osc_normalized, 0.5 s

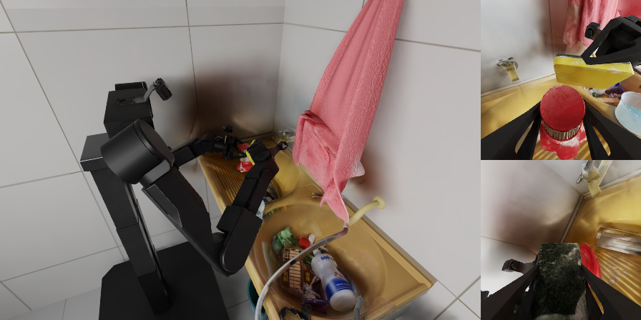R 422 0 188, 20 95 -25, 40 -31 -86, 59. L 398 59 157, 82 -56 -15, -56 -83 -1, 57. Camera 53 -731 702, 31 76 -56, 93 -38 0

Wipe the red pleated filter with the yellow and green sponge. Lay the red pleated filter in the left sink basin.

[-0.017, 0.036, -0.035, -0.002, 0.000, 0.019, 0.09, -0.001, -0.002, -0.002, 0.000, 0.000, 0.000, 0.08]
